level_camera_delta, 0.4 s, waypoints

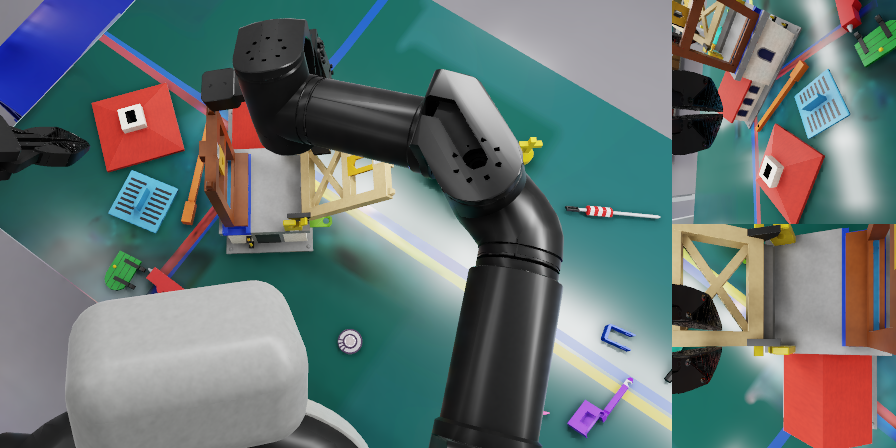R -17 952 428, 17 98 1, -4 0 100, 16. L -388 921 404, 61 73 32, -58 14 80, 0. Camera 1114, 0 96 29, 100 0 0

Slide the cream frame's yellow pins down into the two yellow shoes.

R493506500500500500484 L500500500500500500500
